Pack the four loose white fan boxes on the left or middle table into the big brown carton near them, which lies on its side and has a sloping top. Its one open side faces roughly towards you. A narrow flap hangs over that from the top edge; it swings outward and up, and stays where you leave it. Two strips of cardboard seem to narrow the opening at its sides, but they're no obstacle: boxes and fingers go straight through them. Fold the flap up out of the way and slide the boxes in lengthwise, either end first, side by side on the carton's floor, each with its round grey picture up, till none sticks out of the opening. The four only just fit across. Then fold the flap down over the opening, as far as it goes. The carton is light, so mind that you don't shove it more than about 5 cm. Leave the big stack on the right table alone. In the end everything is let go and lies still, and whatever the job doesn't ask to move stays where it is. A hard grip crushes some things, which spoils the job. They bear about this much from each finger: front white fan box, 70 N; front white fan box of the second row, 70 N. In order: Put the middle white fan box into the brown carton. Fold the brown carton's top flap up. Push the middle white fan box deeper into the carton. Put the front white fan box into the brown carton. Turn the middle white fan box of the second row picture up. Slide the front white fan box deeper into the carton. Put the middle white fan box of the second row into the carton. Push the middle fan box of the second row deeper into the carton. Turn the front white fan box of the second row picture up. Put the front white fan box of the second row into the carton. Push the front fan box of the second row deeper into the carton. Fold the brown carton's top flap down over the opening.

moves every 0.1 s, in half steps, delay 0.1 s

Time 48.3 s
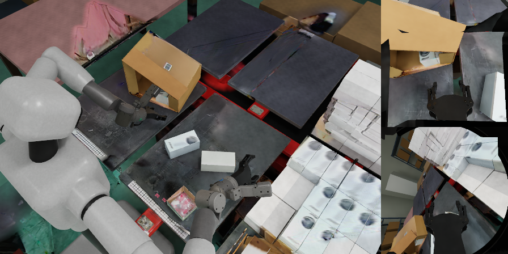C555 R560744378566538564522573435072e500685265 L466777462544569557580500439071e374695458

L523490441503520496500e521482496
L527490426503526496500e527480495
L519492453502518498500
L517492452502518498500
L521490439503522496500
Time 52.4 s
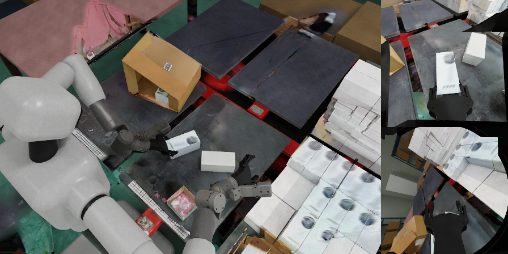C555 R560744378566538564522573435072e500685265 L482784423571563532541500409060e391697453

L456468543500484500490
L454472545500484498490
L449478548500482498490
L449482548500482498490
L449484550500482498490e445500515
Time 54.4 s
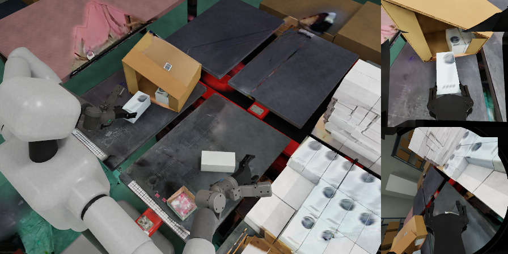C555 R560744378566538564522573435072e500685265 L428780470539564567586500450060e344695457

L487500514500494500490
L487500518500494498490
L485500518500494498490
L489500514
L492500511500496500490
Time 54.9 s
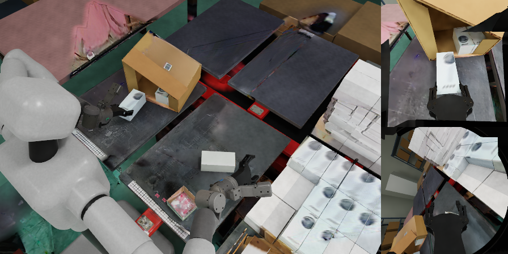C555 R560744378566538564522573435072e500685265 L425780473536564568589500453060e340696456

L490500510
L492500511502496498490
L492500513
L492500509500496500490
L497498506
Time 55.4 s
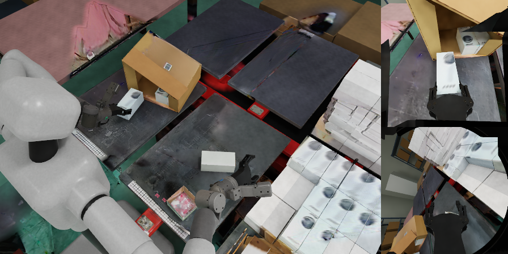C555 R560744378566538564522573435072e500685265 L422781475533564569590500456060e339696456

L504496503
L506494503
L504494503
L504494503
L504496503
hold
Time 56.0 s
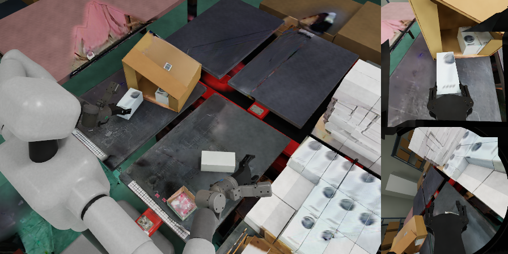C555 R560744378566538564522573435072e500685265 L422781475533564569590500457060e338696456

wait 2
L504498521502500498490
L507496542505498497490
L508498556505498497490
L510502557
L507504552502498500490
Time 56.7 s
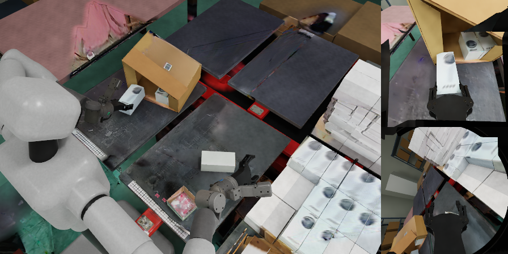C555 R560744378566538564522573435072e500685265 L424781484534562571590500457060e338695456

L506504548504498499490
L504508535
L499512526
L500508512502500500514
L500506502500500500513e496510497
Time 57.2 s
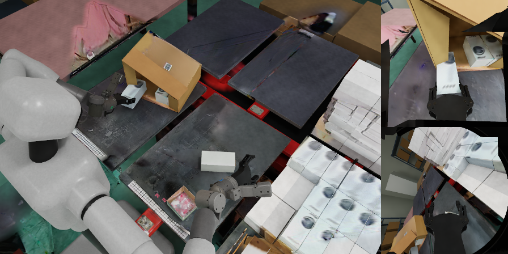C555 R560744378566538564522573435072e500685265 L425782493533560572591500458061e339696456

L500502498500500500511e494510497
L496504499
L496504499
L496504499
L496504499
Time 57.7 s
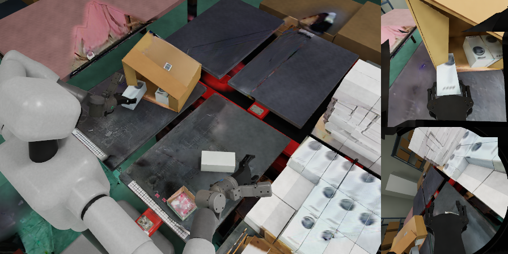C555 R560744378566538564522573435072e500685265 L425782492534560573591500458071e338697455

L488502478
L478502453
L476512443
L477520445
L488518467500500500460
L499510484500500500460
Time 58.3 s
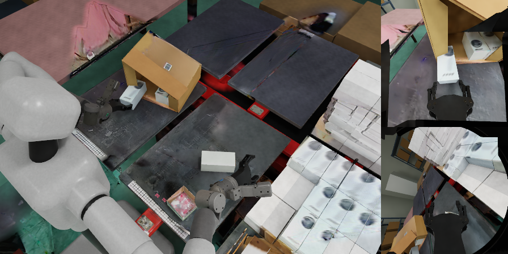C555 R560744378566538564522573435072e500685265 L420784483533559573591500458066e337698455

L505504495500500500462
L504502499500500500482
L506502499500500500493
L506502499
L513502517
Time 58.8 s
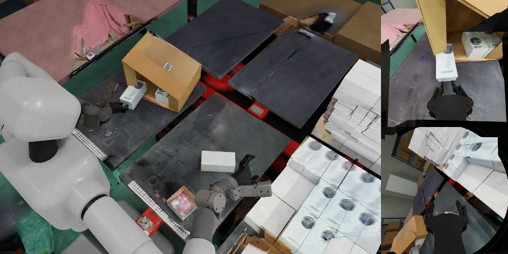C555 R560744378566538564522573435072e500685265 L421785482534559573591500458024e339699455

L518502536502500498500
L527498552507500497500
L528498558507500497500
L528500558e512512502
L527500556504500499500e512514502
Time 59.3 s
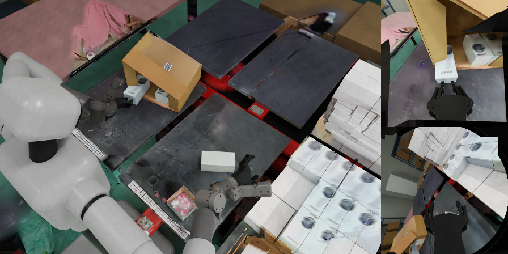C555 R560744378566538564522573435072e500685265 L427786494534557575591501458024e342700456

L524500549504498499500
L523502543504500499500
L520500536
L515500531502500498500
L514500525
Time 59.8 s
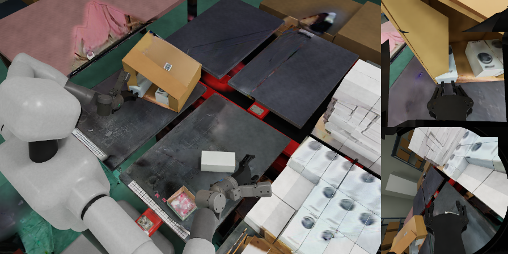C555 R560744378566538564522573435072e500685265 L431786504535554577591501458024e345701457

L511500520
L501496494
L492490474
L492492474
L489476472e475500493
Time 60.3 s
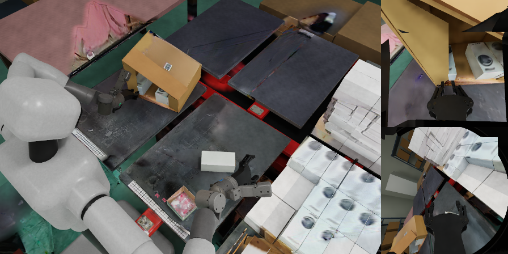C555 R560744378566538564522573435072e500685265 L431785503535553577591501458024e344701457

L484456463e465494492
L491468472
L502486490
L502496498
L502496500
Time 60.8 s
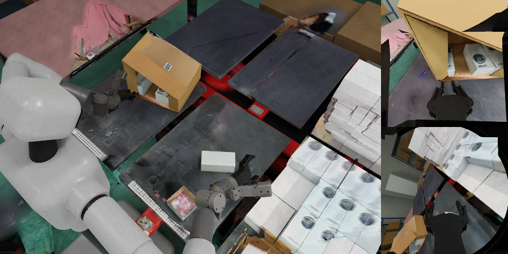C555 R560744378566538564522573435072e500685265 L429780499535553577591501458024e340700456

L502496500
L502496498
L502498498
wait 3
L522498480502508500540
L544496457502516500540
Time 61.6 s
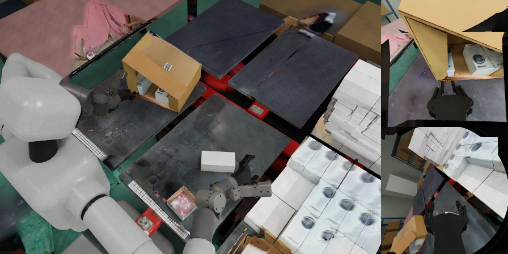C555 R560744378566538564522573435072e500685265 L430779498536553577591501457029e340700456

L540500458498514502538
L538502460498514502518
L545498453498518500507
L557498441498522500500
L535500464500512500500
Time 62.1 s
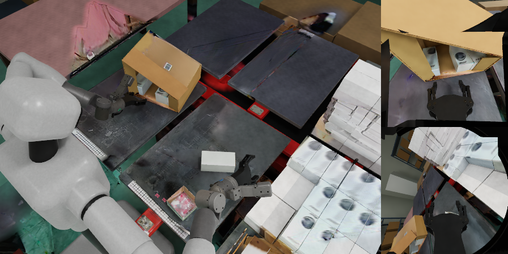C555 R560744378566538564522573435072e500685265 L442778487547554570583501444071e345701457

L535500464500514500500e512514500
L543500455498516502500e512516500
L553500440498520502500
L535498462498514500500
L535500462498514500500
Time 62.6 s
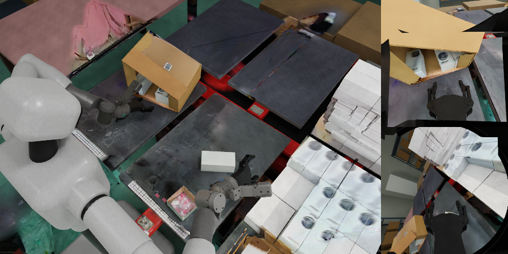C555 R560744378566538564522573435072e500685265 L452777477555554563575502434071e350703458

L545498455498516500500
L557496443498520500500
L535496464500512500500
L535496464500512500500e516514499
L545496455500516500500e520516500
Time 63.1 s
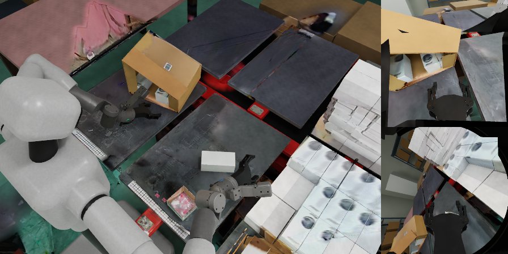C555 R560744378566538564522573435072e500685265 L461777468562554557567501426071e355704458

L554498445498520500500
L535500465498512500500
L535498465500512500500
L545498455500516500500
L555494443498520500500
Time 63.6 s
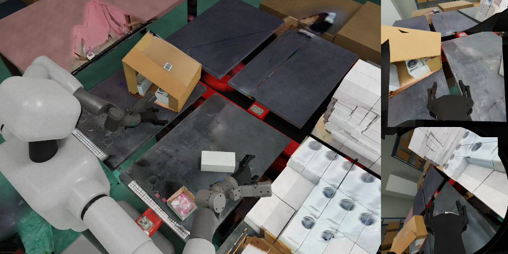C555 R560744378566538564522573435072e500685265 L472776455570555546555501416071e361706458

L534496467498512500500
L534496467500512500500e517514497
L542498457500516502500e523518494
L553498442498520500500
L533498465498512500500
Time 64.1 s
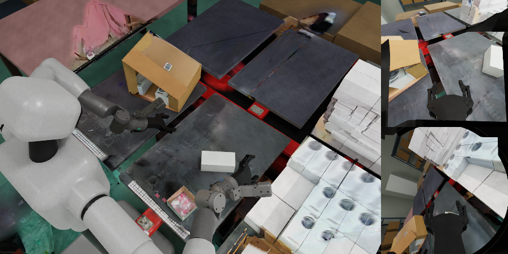C555 R560744378566538564522573435072e500685265 L483775445575555536542501409071e369708457

L533498465500512500500
L545498455500516502500
L555496443498520500500
L534496467498512500500e521512494
L532498467500512500500e522514492
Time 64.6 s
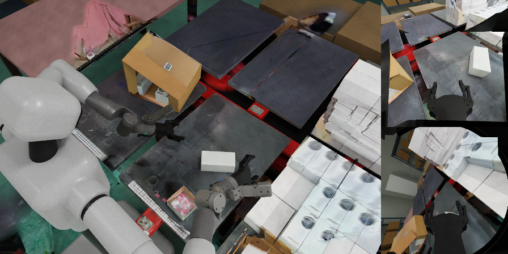C555 R560744378566538564522573435072e500685265 L493774435579556526530501405071e377708456

L543498455500516502500
L553496442498520502500
L534496467498510500500
L534498469500510500500
L545500455500516500500
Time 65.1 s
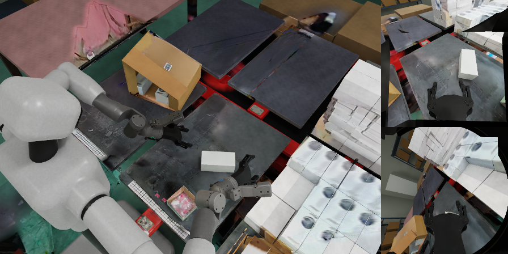C555 R560744378566538564522573435072e500685265 L502773425581556516519501402071e384710453

L555496443500520500500e540514481
L534498467500512500500e522516488
L532502467498510500500
L537504462500514502500
L540502456500516502500
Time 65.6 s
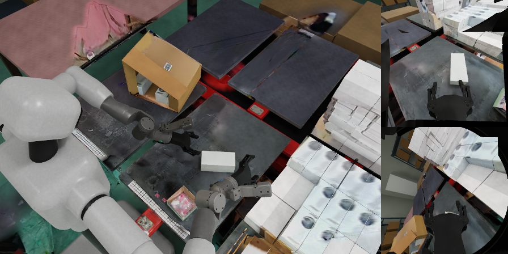C555 R560744378566538564522573435072e500685265 L512773414582557504505500400071e391711450

L534500469500512500500
L522500481500506500500
L517504485500504500500
L517508485500506500500e510514490
L517510485e510514490
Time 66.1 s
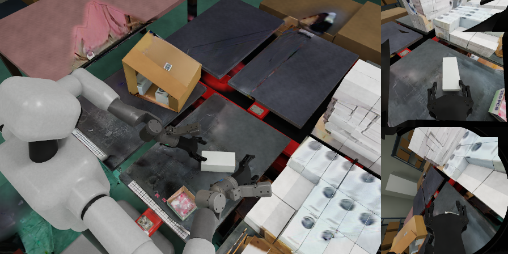C555 R560744378566538564522573435072e500685265 L518773409582557499498501400071e397711447

L512510488498502502500
L510506488498504500500
L510508490
L510508490500504500500
L508510487
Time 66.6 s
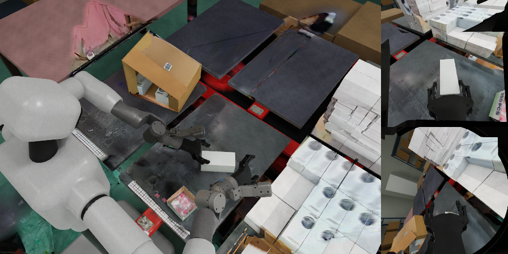C555 R560744378566538564522573435072e500685265 L521775406582557496495500400071e399713445

L505508493
L501506496
L498504498
L498504498
L498504498
L498504498
L498504498
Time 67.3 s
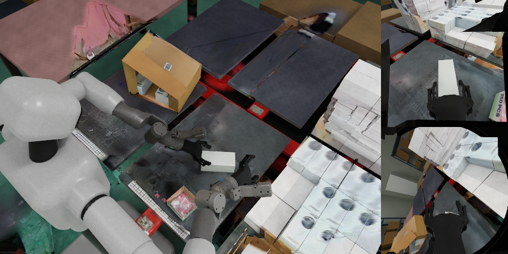C555 R560744378566538564522573435072e500685265 L522775405582557496494500400071e400713444

hold
hold
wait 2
L496516501501500508500
L492532501499500516500
L498536502500500512500
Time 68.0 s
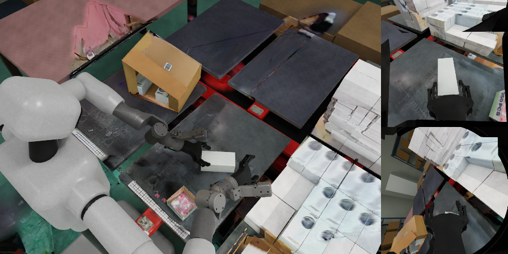C555 R560744378566538564522573435072e500685265 L521778405580560495494500400071e401713444

L508532501
L508528499
L506524499
L504512501500500500460e497518495
L500504500500500500460e494514497
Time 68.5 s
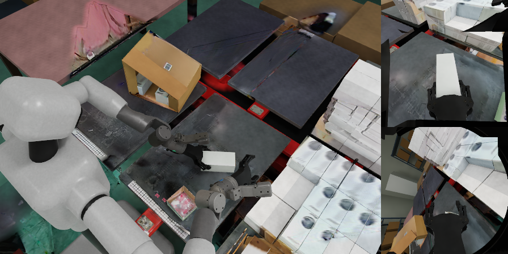C555 R560744378566538564522573435072e500685265 L523785405578563496494501400066e403715441

L498500500498500500460
L500500502500500500460
L500500502500500500460
L493484503488498500490
L487470506475498502490
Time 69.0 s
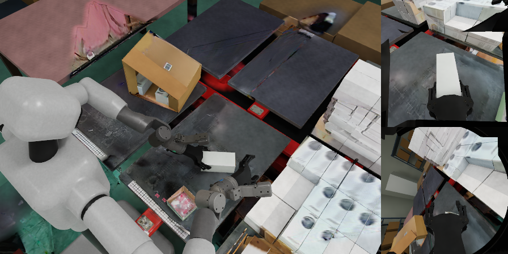C555 R560744378566538564522573435072e500685265 L522785405578562494494499400066e402717441

L482470511467496500490
L481476513464496500490
L479486513462496499490
L481488513462494499490
L481490513462494499490
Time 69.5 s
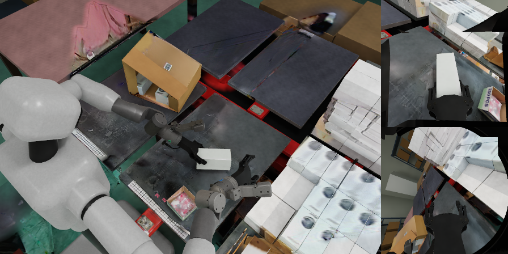C555 R560744378566538564522573435072e500685265 L517780407577559476497465406066e392719447

L481492513462494499490
L479494517462494499490e461532503
L479496515462494499490e462534499
L479498513461494501490
L479498513462494499490
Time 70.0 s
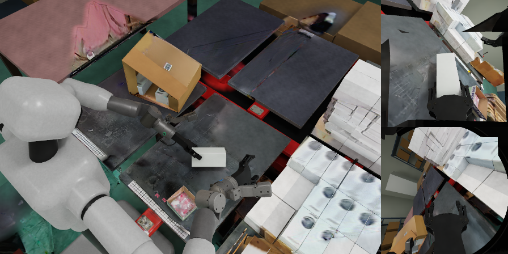C555 R560744378566538564522573435072e500685265 L511779409578548460501436424066e383725448

L479498515462494499490
L477502514462494499490
L483504515468496498490
L487508514472496499490
L494510513478496500490
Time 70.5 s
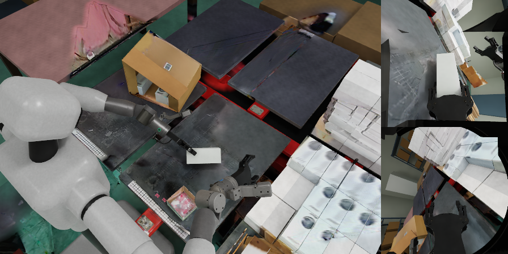C555 R560744378566538564522573435072e500685265 L506780411580534451502417445066e378729447

L498516510484498499490
L503508505490500498514e504516489
L504500501496500499507e501512492
L504494501498498498506
hold
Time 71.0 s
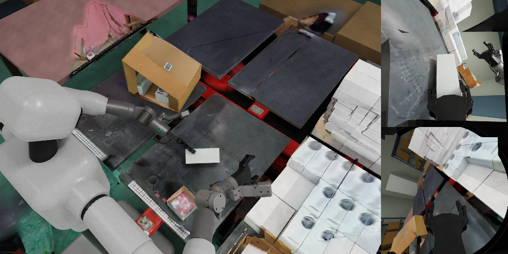C555 R560744378566538564522573435072e500685265 L506782413581529449502412453071e378732445

hold
hold
hold
L489490516
L478482533
L470474545
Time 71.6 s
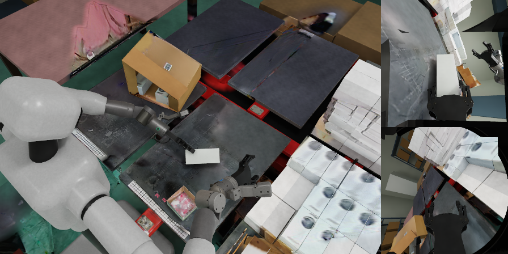C555 R560744378566538564522573435072e500685265 L504781415581529449503412453071e376731446

L467470547
L478468535510502502500
L488466522522504504500
L502468502532506506500
L507478497537506507500
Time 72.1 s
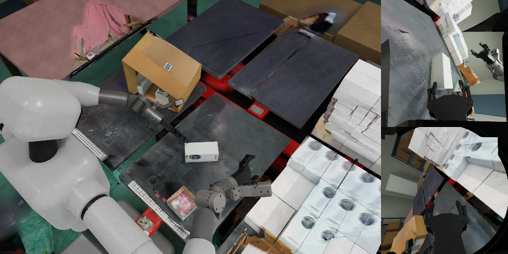C555 R560744378566538564522573435072e500685265 L499775423580536452504417444071e371726450

L510486488537508507500
L511490486537508509500e520486503
L511492482539508511500e524488500
L516488480537506509500
L515490482537506507500
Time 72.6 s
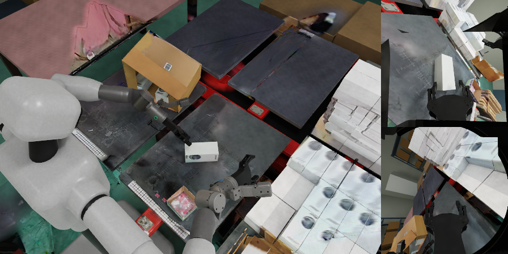C555 R560744378566538564522573435072e500685265 L501773421573558464507442419071e375721452

L511494482537508509500
L509496481537508511500
L511496482539506511500
L511500482537504511500
L510500479533506510500
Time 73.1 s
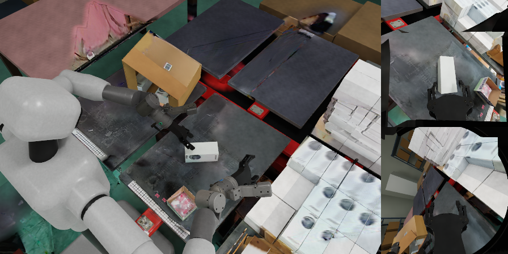C555 R560744378566538564522573435072e500685265 L505772419566574487507476403071e385715451

L507502485523504506500
L506504487519504505500
L504510491519502505500
L506510489521502506500e532504481
L503510492517502505500
